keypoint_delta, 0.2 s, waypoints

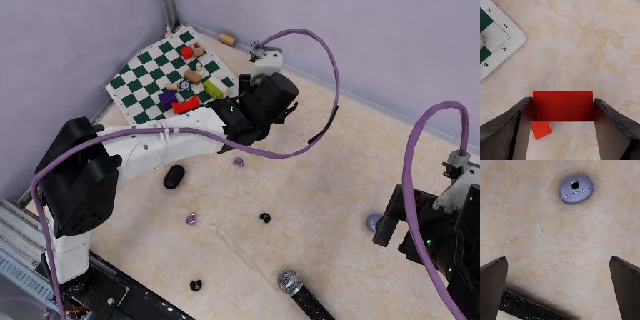R 293 532 98, 20 80 57, 94 1 -33, 87. L 64 618 419, 17 52 84, 98 -7 -16, 50. Camera 753, 1 92 40, 100 -1 0

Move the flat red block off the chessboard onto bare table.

R501500500499501499499501499 L534528460450508507534500493
